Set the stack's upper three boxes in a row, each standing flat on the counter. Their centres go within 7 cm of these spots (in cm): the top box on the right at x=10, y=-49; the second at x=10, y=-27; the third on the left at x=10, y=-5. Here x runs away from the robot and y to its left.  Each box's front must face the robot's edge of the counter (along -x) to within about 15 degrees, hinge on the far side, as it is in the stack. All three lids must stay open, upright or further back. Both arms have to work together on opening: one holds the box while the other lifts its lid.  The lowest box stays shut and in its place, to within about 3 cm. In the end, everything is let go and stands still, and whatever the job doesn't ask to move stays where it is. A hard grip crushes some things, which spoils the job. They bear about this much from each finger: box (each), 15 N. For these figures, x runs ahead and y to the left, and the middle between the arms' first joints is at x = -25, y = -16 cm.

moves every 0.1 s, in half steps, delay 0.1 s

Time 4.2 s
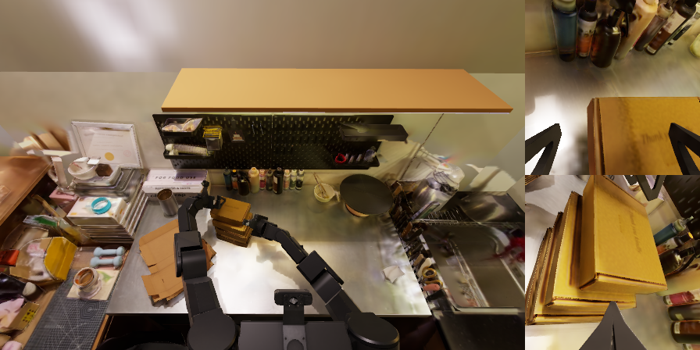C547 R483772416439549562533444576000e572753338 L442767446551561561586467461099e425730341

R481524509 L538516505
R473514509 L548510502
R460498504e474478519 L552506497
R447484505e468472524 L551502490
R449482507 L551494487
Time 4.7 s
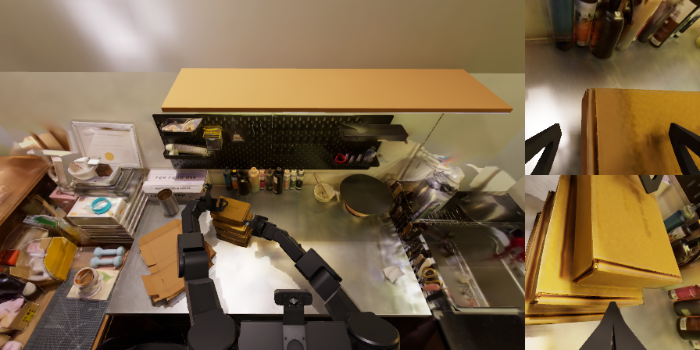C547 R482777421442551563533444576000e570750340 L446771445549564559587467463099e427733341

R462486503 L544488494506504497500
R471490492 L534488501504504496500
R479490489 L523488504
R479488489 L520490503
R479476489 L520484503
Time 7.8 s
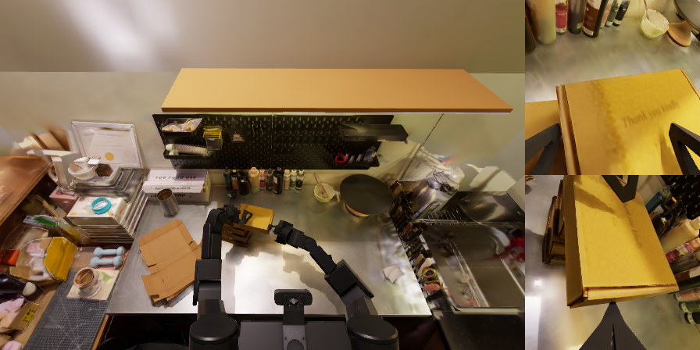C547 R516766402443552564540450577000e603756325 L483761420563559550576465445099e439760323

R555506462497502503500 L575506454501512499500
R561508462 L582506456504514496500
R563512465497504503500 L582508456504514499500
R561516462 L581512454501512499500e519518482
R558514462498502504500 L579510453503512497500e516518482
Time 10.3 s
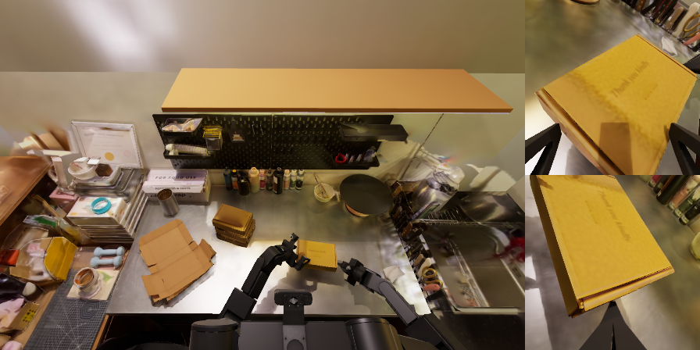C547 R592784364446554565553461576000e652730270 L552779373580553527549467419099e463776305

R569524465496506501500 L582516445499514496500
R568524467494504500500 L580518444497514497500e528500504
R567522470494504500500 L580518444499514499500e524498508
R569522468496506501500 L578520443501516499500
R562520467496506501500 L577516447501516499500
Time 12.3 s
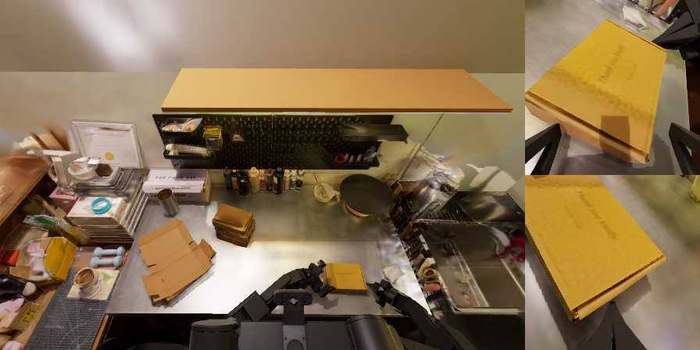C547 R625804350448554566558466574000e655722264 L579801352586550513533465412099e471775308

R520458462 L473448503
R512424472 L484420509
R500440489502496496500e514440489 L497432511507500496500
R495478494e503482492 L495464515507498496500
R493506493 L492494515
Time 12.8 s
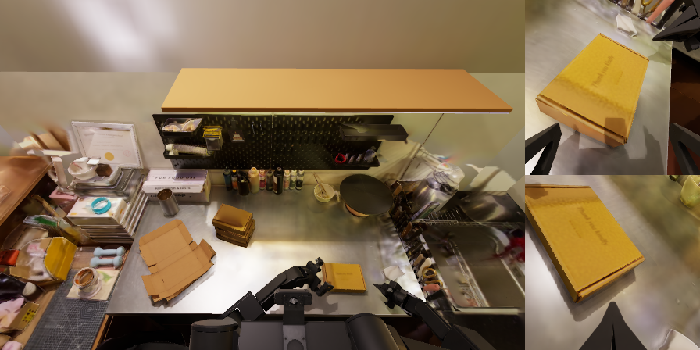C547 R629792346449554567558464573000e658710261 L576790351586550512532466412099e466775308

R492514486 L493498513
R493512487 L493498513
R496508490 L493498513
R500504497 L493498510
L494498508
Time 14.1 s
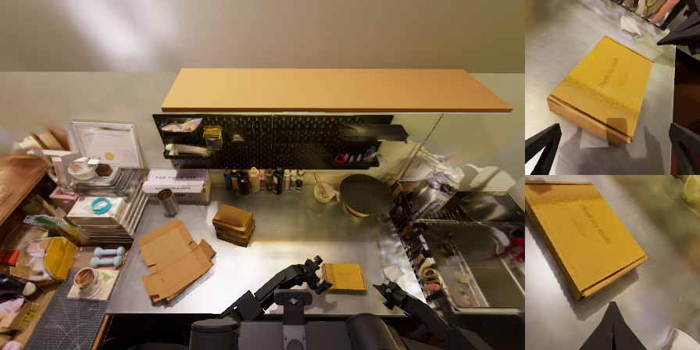C547 R627793345450556566559465573000e658711261 L573789353585551514534467412099e464774309

R411448531504492499500 L425452549500490500500
R388452545507490502500 L403462561501488501500
R371458553508490503500 L395474563500486503500
R360476547507490504500 L388484564500486503500
R357482538507490504500 L391484562499488501500
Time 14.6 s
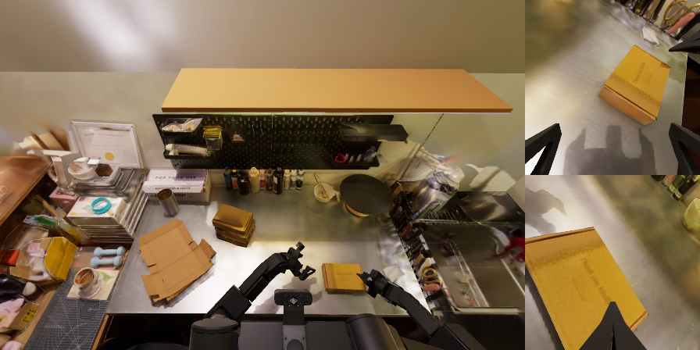C547 R606785355450556566555461574000e656718263 L552780366583552521543466416099e451771311

R364476542508490503500 L390484564498488504500
R364474542507490502500 L390484567500486503500
R367476543507490502500 L390484564500486503500
R366474544508490503500 L388492564498486504500
R369478541507490502500 L388492567497486506500
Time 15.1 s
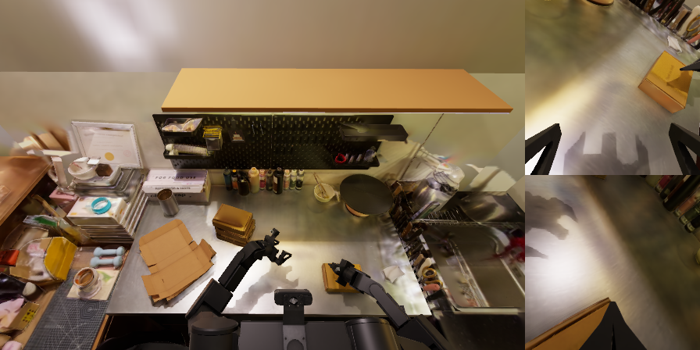C547 R576782365448554565550457575000e645741273 L526775381580553529551466421099e435765312

R369478541506490500500 L383498571494484505500
R370478543504490502500 L382500570496486504500
R370476543507490502500 L382502570494484505500e462470506
R374484544504492499500e410558579 L380504571494482505500e467470509
R380494544501494499500e404548579 L385498570494484503500
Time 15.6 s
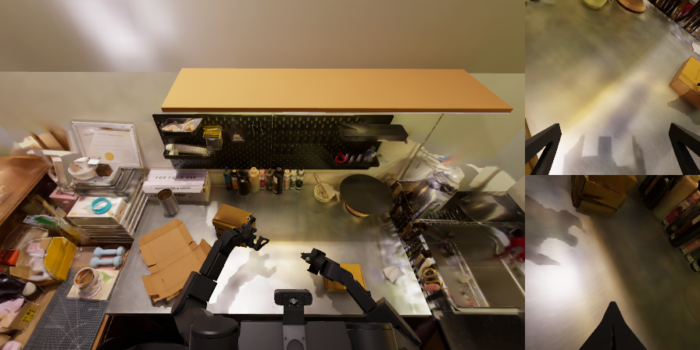C547 R541776377443552564543452576000e625759293 L497770398575555537561467428099e422755315

R381496549501496499500 L379500570493484504500
R383498547502494496500 L373500572493482504500
R383498547502494496500 L376502570493482504500
R383500547500494497500 L378504568493484504500
R385508556502494496500 L382510576491484503500
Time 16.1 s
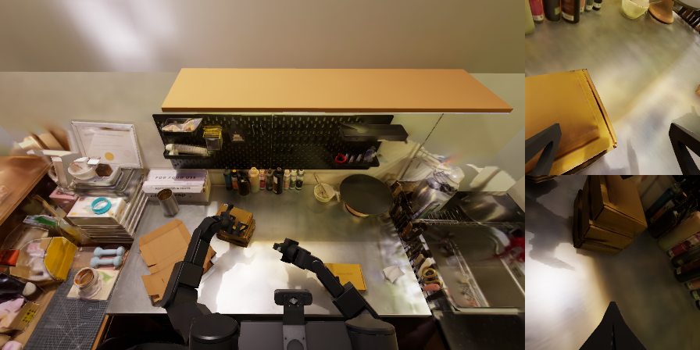C547 R511772388441549564539449576000e601765312 L470766415569558543568468434099e415745321

R392516566500494494500 L383516583491480503500
R409526569499494493500 L398528579490480501500
R427532568499496493500 L414538572490484501500
R452538556497498491500 L442544558490488501500
R466538548497500491500 L466542546489490500500
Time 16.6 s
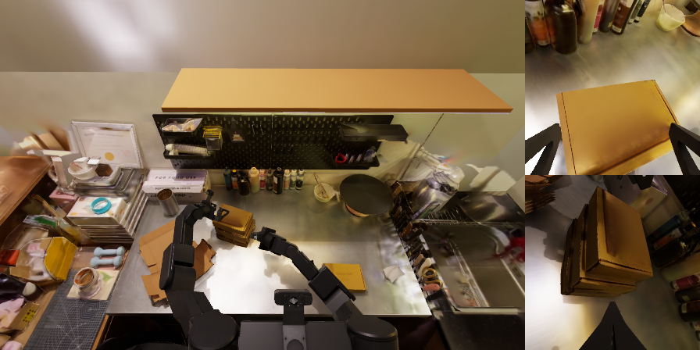C547 R489773402439549562535446576000e582762327 L446766434562559551576469443099e415731333

R479528533 L489540527489496500500
R487522524 L494536517490494498500
R494516514 L498530507492496500500
R497514508 L506528497492500500500
R500510506 L513520499
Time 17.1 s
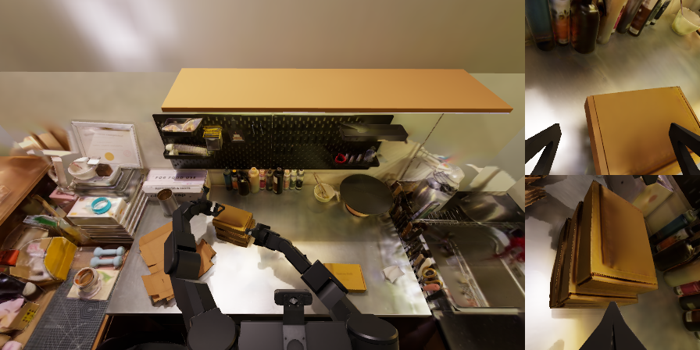C547 R486776407440550562534446577000e577759331 L442769438561561551578467447099e419723341

R498510504 L516516499
R498508504 L517516498
R498508504 L516516496
R500504503 L516516496
L513516496
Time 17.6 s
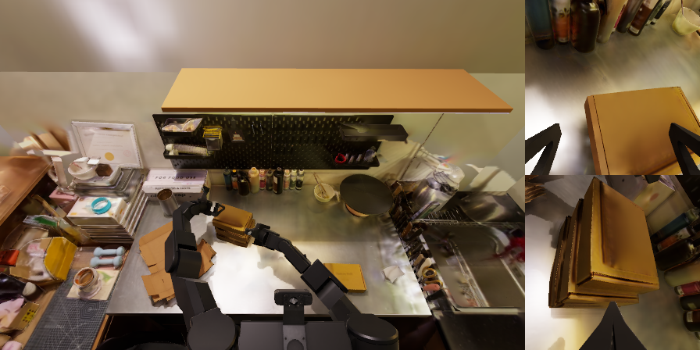C547 R486777407440551562534445577000e577759332 L443770438561561551578467447099e420722342

L506512497
L500506497
L499504499
hold
hold
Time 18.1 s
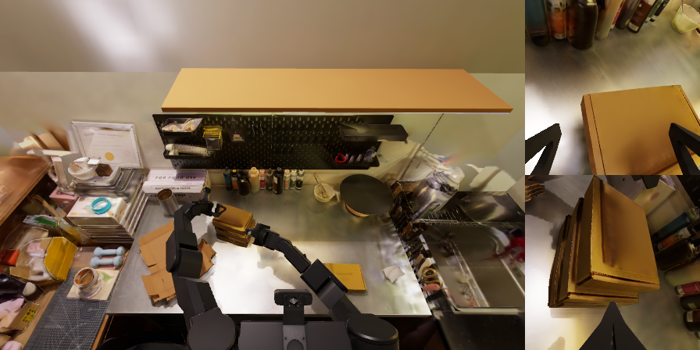C547 R486777407440551562533445577000e577759332 L444771438561561550578466447099e422722344

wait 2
R497528503 L510530502
R493556504 L520558503
R496564501497500497500 L520558501496496501500
R502542496 L503528497494496500500
R503518494 L490504498
R500510494 L484502498
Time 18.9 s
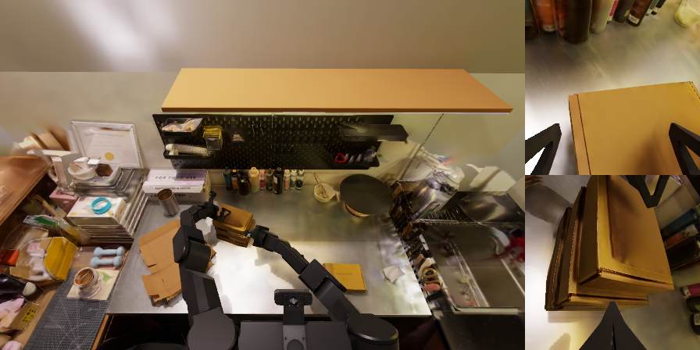C547 R485783409440550563533444576000e575759332 L449780438561561550577467446099e428718349

R500510494 L486500500
R500510494 L487498501
R502510493 L487498501
R500508494 L490498501
R500504497 L490498501
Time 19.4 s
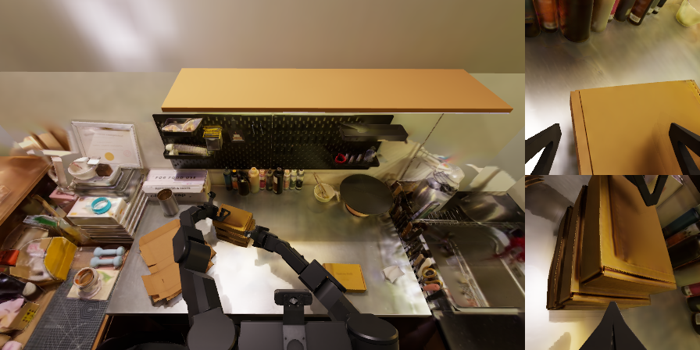C547 R485785408440551562533445577000e575759332 L449780438561561550577467446099e428718349

L490498501
L491496503
L493496501
L496496501
hold
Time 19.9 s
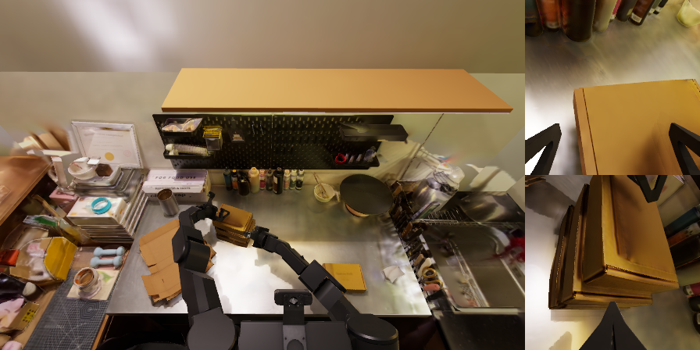C547 R485785408440551562533445577000e575759332 L448780438561561550578467447099e428719348

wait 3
L501502504500498500500e497506497
L502506511501494501500e491522487
L508504514501490501500e482544473
L526476528508482485500e479558463
L526484516506482489500e476564454
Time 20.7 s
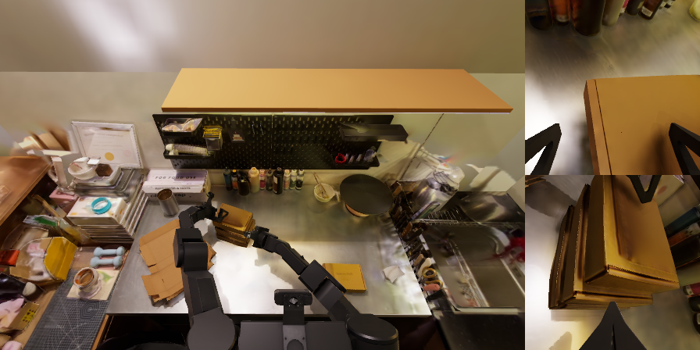C547 R485785408440551562533445577000e575759332 L445780441556562555583465456099e425723345

L527500494506492500500e470542459
L516516476495504515500e473518471
L519502482503510509500e486514483
L523496498
L520496501
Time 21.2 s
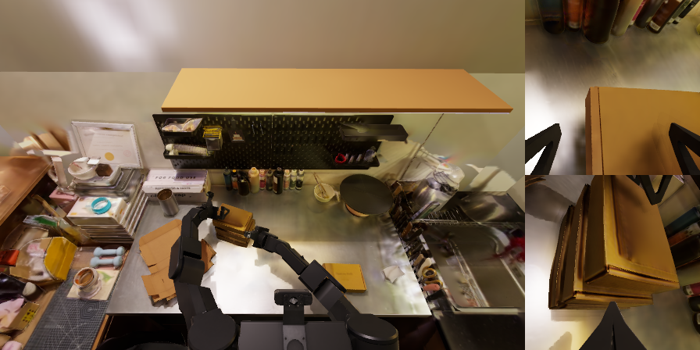C547 R485785408440551562533445577000e575759332 L446780440552563558585467459099e422731339

L518500499
L517500498
L513502499
L509502497
L506504500
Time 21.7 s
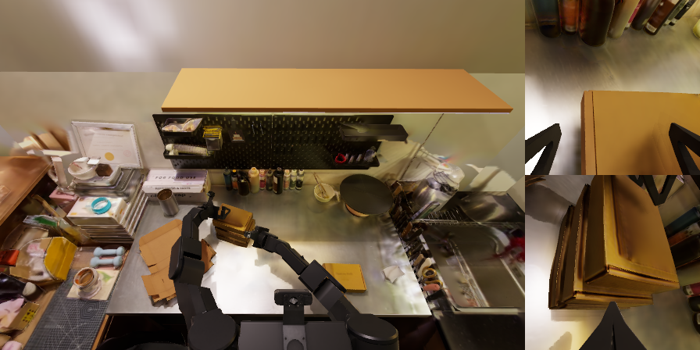C547 R485785408440551562533445577000e575759332 L448779440553562558584467458099e422731339

L506502500
L504502499
L506502500
L506502500
L506500500
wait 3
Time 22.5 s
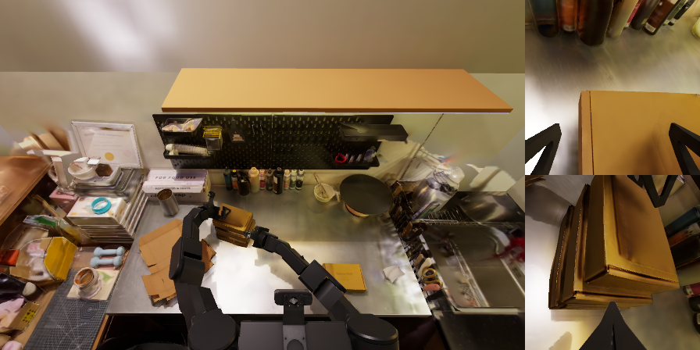C547 R485785408440551562533445577000e575759332 L448780440553562558584467458099e422731339

R490506512 L513502502
R478512523 L525502504499500499500
R478512521 L530502500
R483500514 L526498498
R484494515 L519496491
R478496521 L522494485
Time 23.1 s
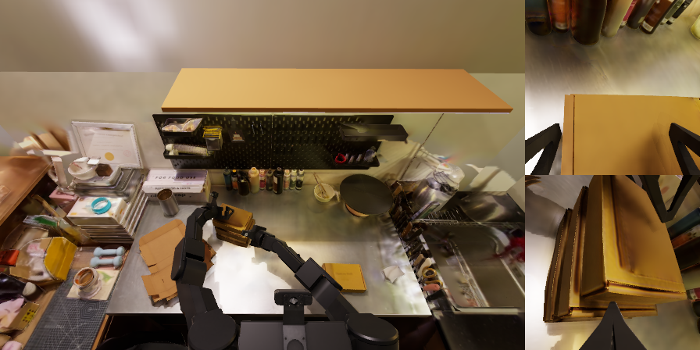C547 R481787411440551562534446577000e571757334 L453781440553562558585466459099e423734338

R480490516 L517492486
R481484509e494478522 L520496486501508501500
R483482502e501482518 L527502491500508500500
R484478501504494502500 L529504490499508499500
R491468503506498503500 L530494491499508499500
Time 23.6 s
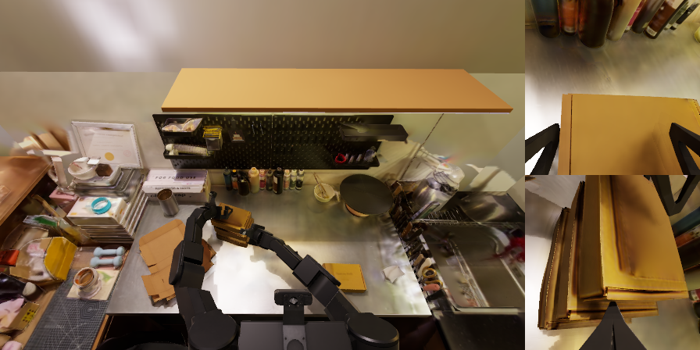C547 R480787413441552562533446577000e570755336 L451779440551562560586467462100e421736335

R493458501 L529488490500508500500
R490444498 L527474488501508499500
R486432497505496506500 L522466485500508500500
R483434499507496507500e509482516 L516480485500508500500
R486444505507496507500e507482516 L517494489501506499500
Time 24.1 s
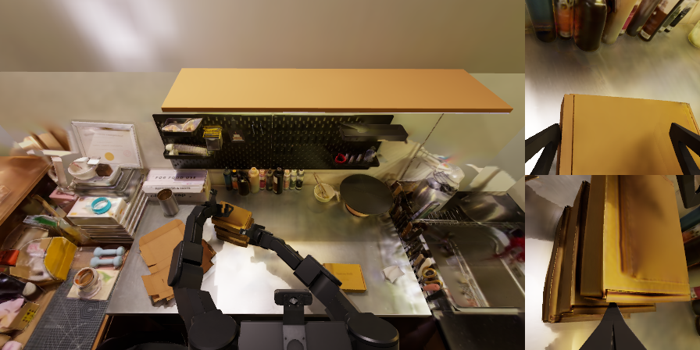C547 R480784411442554562534447578000e571755336 L452771439552561560586466460100e420736334

R491456508508496503500 L517510489
R488460508507498504500 L516514488499506501500
R488460508507498507500 L517512489499506501500
R488460508507498507500 L516514488499506501500
R489460505507496504500 L516512488499506501500
R489462505507496504500 L516514488499506501500
R488460508507498504500 L516514488499506501500
R490460510508498506500 L514514489497506500500
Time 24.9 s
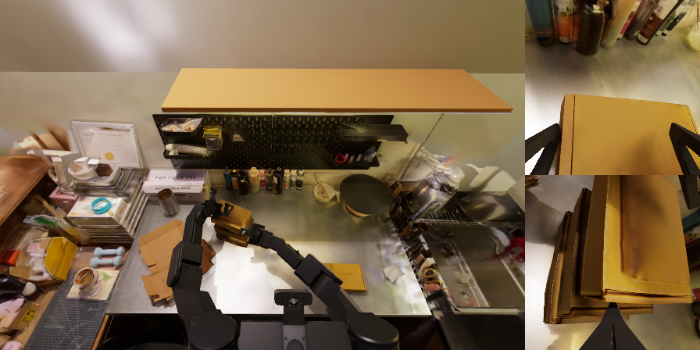C547 R480784411442554561532446578000e573755336 L452771439552561560585466460100e419737332

R507452496505502509500 L529506473499508501500
R525444482504508510500 L542498455499508501500
R538446464502508511500 L561496437500512500500
R548454458502508511500 L574498433500514500500
R541460456502506511500 L574494439503512500500
R541458456504504513500 L574490439504512499500
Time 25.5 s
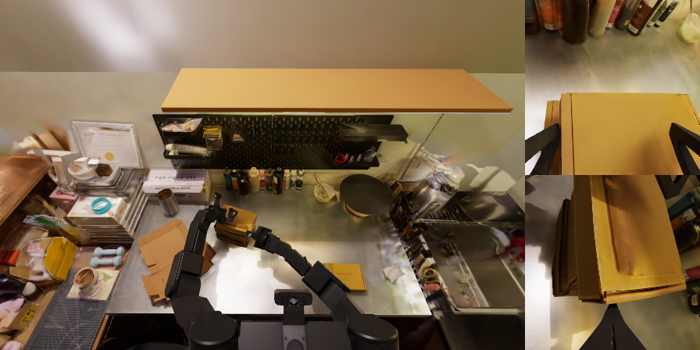C547 R490781405447555565539448576000e580759330 L460771430552562558585466460100e418743326

R544460456504504513500 L573494434503512500500
R545464455502506511500 L573498434503512500500
R548468455501506510500 L574500433503512500500
R547468453501504510500 L574500433503512500500
R548472455501506510500 L576498434503512500500
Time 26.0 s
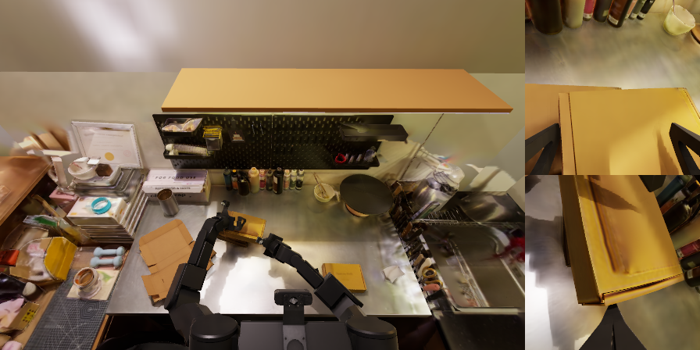C547 R503780394450554567546451574000e591765319 L471771418554561558584466458100e418751317

R548476455501506510500 L580500433501512499500
R552484451500506508500 L586504433501512499500
R551488452501506507500 L586506433501512499500
R554492455501506507500 L586510431503514497500
R552494454500506506500 L583510430503514497500
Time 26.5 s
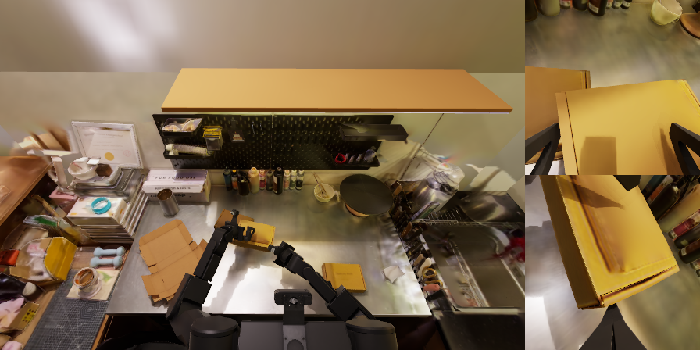C547 R517780383453553571554454570000e603769305 L484772404555561558583468455100e420758310

R550494453500506506500 L581514432500512497500
R551496452500506506500 L581514432500512497500
R552498454500506508500 L583514430500512497500
R551498455501506507500 L580514430500512497500
R551500455500506506500 L580514430502512496500
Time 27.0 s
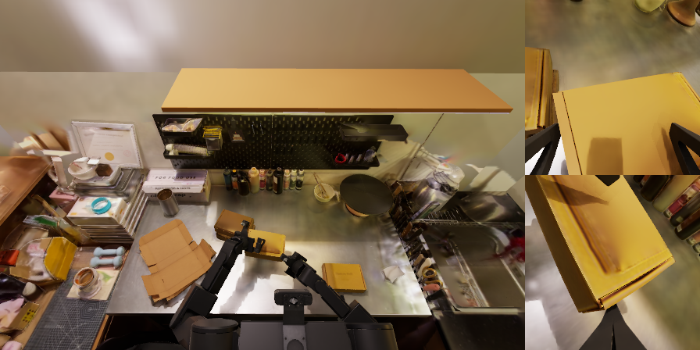C547 R531784373457554573561457567000e613768291 L496776391556561556582468453100e424764303

R550498453500506506500 L579514429502510496500
R548498455500506506500 L577514430499510496500
R550500453500506506500 L579514429499512496500
R548498455500506506500 L577512430502512496500
R548500455500504506500 L577514427500512497500
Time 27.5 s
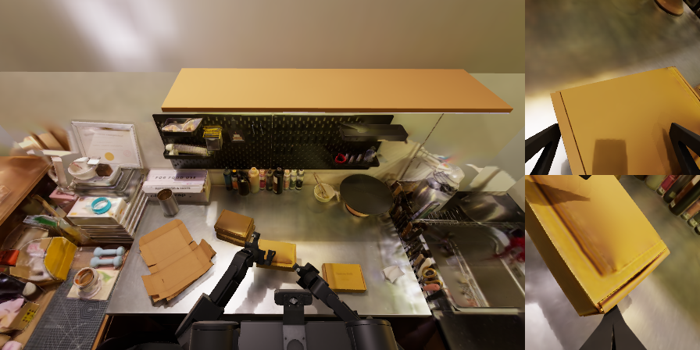C547 R544788362462554575567460563000e622765276 L509780379557560556581468451100e430769297

R548500455500504506500 L574516427499510496500
R550500453498506507500 L577512427499512496500
R545498455498506507500 L576514429499512496500
R544506459498506504500 L573520432499510496500
R541512462500506506500 L570528431499510496500
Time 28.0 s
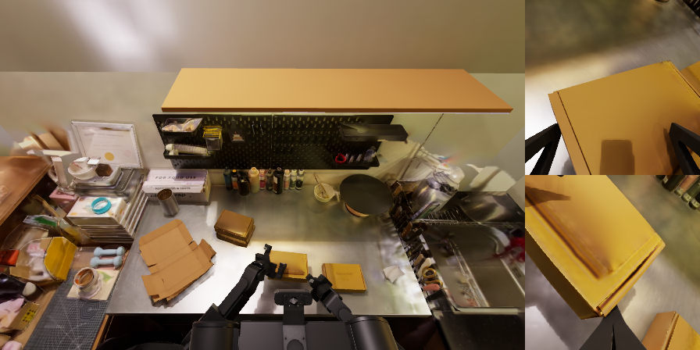C547 R557793352466555576573464558000e630759263 L521785367559560554580469449100e436774290

R535514464498506504500 L564530434499510496500
R525526474 L554538447497510497500
R517534484 L545548458497508497500
R513546491 L541558464496510498500
R512552492 L537568463492510500500
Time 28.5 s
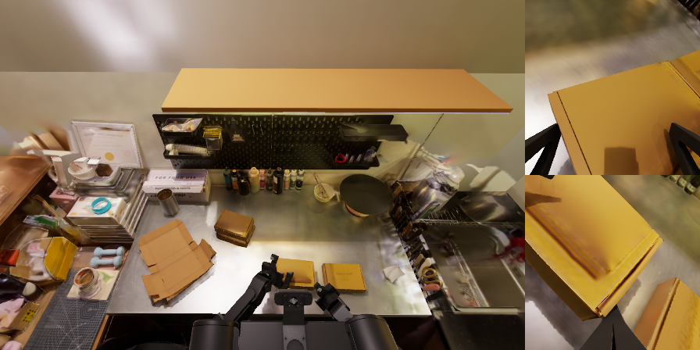C547 R564800346468554577575465556000e632755256 L527792361560557556579469447100e440776285

R503542494 L529556470492508500500
R493532496e485514492 L523542475494506500500
R489518497 L517526484496506498500
R493508498 L515516486496506498500
R506496503 L500508489496506498500
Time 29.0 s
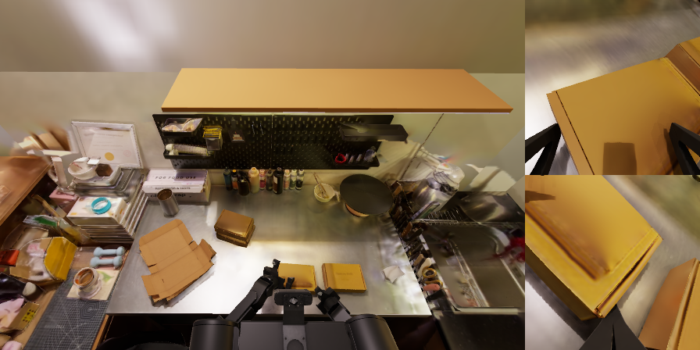C547 R566808345468556577574465557000e632756255 L529800359561559553578468446100e440776284

R517492506 L485502495
R520480492 L475492496
R522470477 L469482496
R518438469 L472448502
R509410475 L473428503
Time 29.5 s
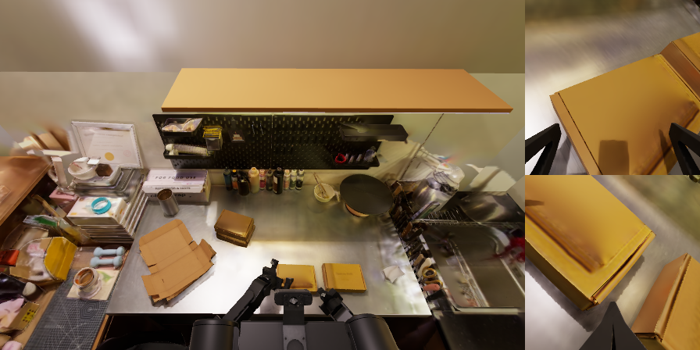C547 R569804342468556576575466557000e634753253 L526797357563560549576465446100e438776283

R502424493506496503500 L486442505506500500500
R497458500504496504500 L491470508507502499500
R503488500 L488496508
R504494499 L486500508
R506494500 L487500509
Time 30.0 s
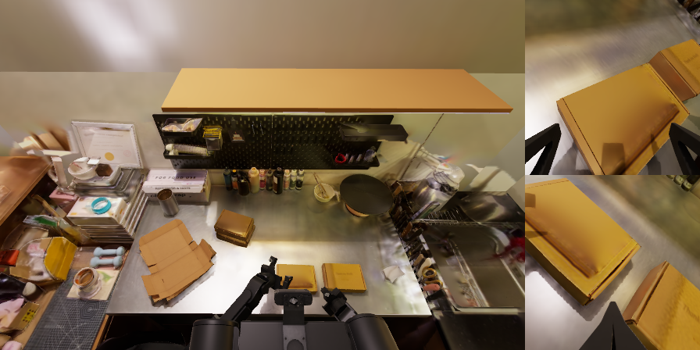C547 R569795341467554577575466557000e638748251 L525790357564559550575465445100e436775284

R506494500 L487500509
R504494499 L490500507
R500494500 L494500503
R499496499
hold
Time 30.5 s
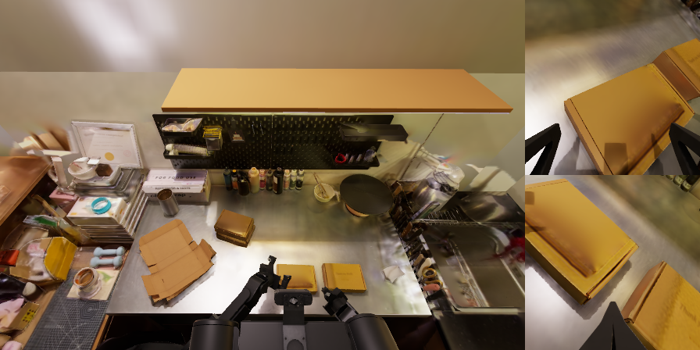C547 R570795341466554577575466557000e638748252 L524790358563559550576466444100e435774285

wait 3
R487484509 L488484514500498500500
R474470519500496500500 L477468525
R444454542504492504500 L450454552503496500500
R420446561507490504500 L433452566501494501500
R392462569505490509500 L410468582503492503500
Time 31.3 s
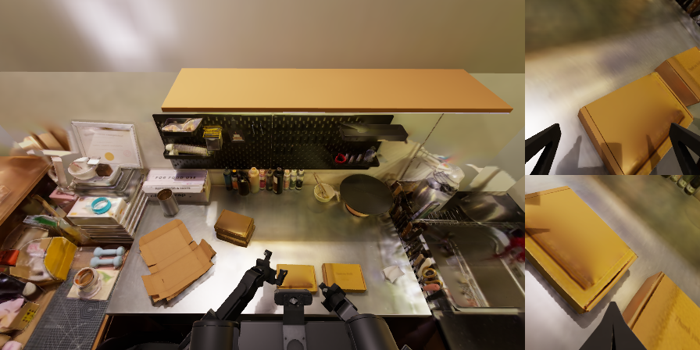C547 R566790345466557575572465560000e637750257 L518784364563560550576465446100e432772288

R376476570504488510500 L404482588503492503500
R377490574504488507500 L392504593498490507500
R390502576503490503500 L390512593496490504500
R392508574500492503500 L391510594497490506500
R387506576501490501500 L388512594497488506500
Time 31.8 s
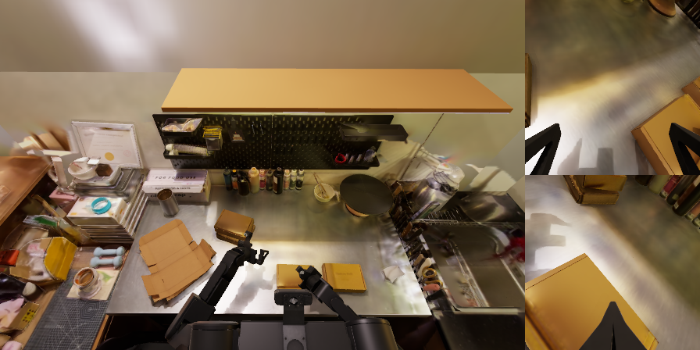C547 R537784363455552572567467566000e618767279 L493778386561559554579466448100e419762298

R386504577501490501500 L390508593496488504500
R387506576500490500500 L387510593494488503500
R387508576500490500500 L387512593494490503500
R384508576499490499500 L385514594494488505500
R391512583499490499500 L389520598493488504500
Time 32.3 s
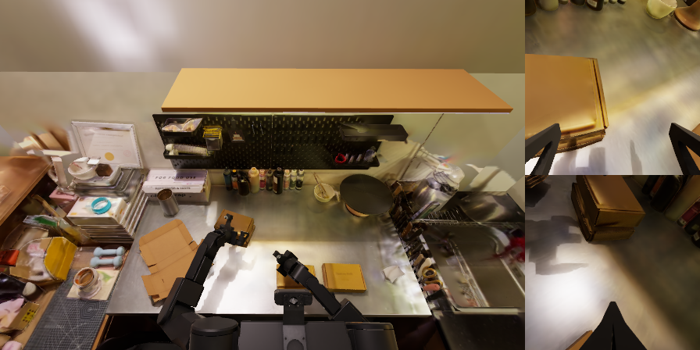C547 R512783380447551568562468572000e599772300 L470776408557560556581468452100e413752310

R394514589500488500500 L396522600493488501500
R414524586499490499500 L409532596493486501500
R427530580497492497500e426476573 L428542584490490501500
R443532562496494496500e440478556 L454550562490492501500
R454526554497496497500 L477548552492494500500
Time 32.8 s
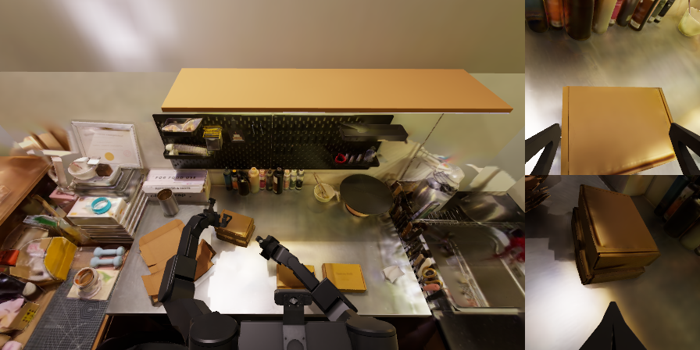C547 R493786397441550563556469577000e584768317 L448776431553559561585468457100e414741324

R470514542 L495542530492498500500
R478512529 L498536521492496500500
R478506515 L505526509494500500500
R478502509 L510524502494500500500
R480496508 L516522499
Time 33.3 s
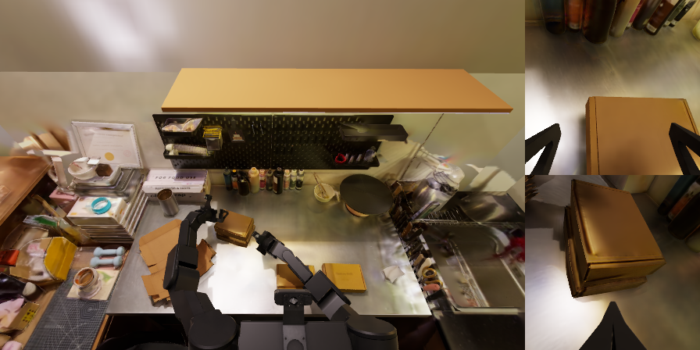C547 R491788403441550563556469577000e579766322 L445779436552560560585467460100e417736332

R481496506 L518518499
R483496505 L520520498
R483496505 L520518498
R483496505 L520518498
R483494502 L514512498
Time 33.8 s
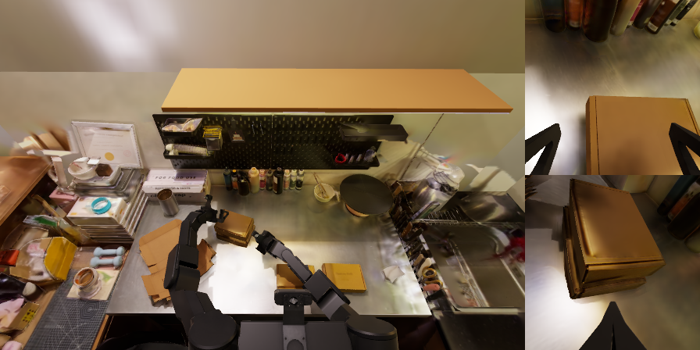C547 R490788404441550563555468577000e578766323 L447781436552561560585467460100e418736332

R492498500 L506508497
R496504498 L500506497
L500506497
L500504497
hold
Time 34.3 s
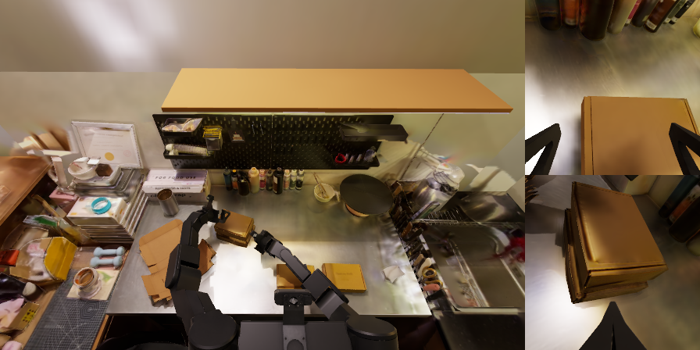C547 R489788404441551563555468577000e577765324 L447781436552561560585467460100e419736333

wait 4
R494526508 L504530502499502499500
R488556517499498501500 L507558504
R494554511 L504552504494498500500
R498540510496502496500 L510522505
R490518515 L513502507
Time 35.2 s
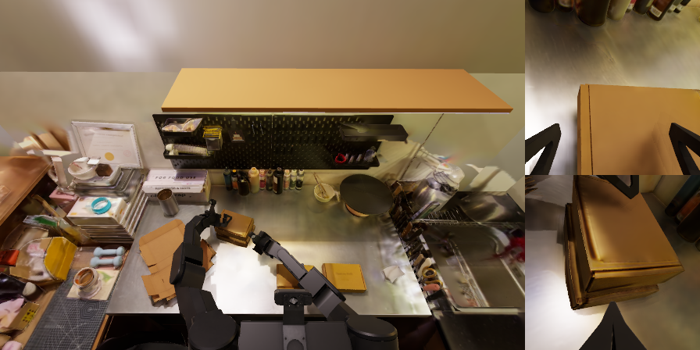C547 R487795406440550562554468578000e573764326 L449790436553562558585466459100e422736336

R480510514 L524498505
R477504511 L533496500
R480500514e485480525 L536490491
R480498519e484476529 L539490483
R487494512 L529484490
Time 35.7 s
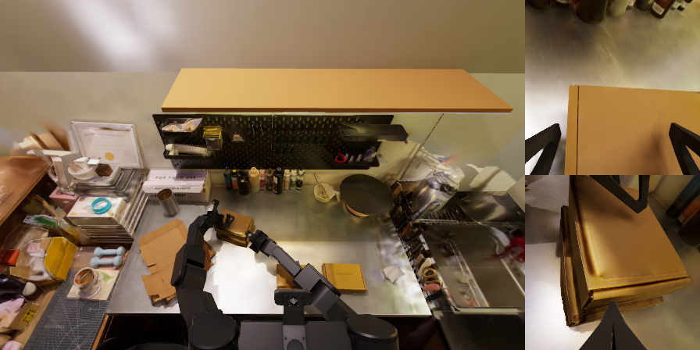C547 R482796410440550563554467578000e570761329 L452792435549564559587467463100e423738334

R490492504 L523482492503508497500
R486488494 L527488497503508497500
R485484495 L526488498503506497500
R485474492 L524480497503506497500
R485464492e508492509 L524472497503506497500
